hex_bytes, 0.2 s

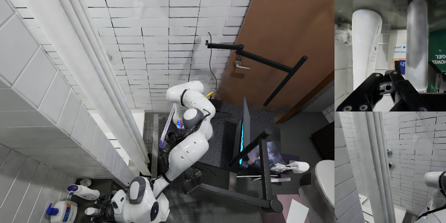R -366 902 39, -92 39 3, -2 1 -100, 40. Camera 1120, 0 82 57, 100 0 0

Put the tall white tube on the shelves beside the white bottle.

7FE8057FF800800800881
